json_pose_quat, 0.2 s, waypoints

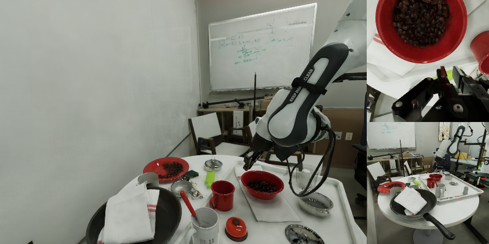R 607 -171 133, 41 -8 -91, 30 95 6, 15. Camera 456 480 497, 56 -79 -24, -83 -56 -7
{"arm": {"position": [0.607, -0.171, 0.133], "rotation": [0.214, 0.155, 0.964, -0.005], "gripper": 0.015}}

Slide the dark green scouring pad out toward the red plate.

{"arm": {"position": [0.650, -0.173, 0.130], "rotation": [0.222, 0.145, 0.964, -0.009], "gripper": 0.016}}
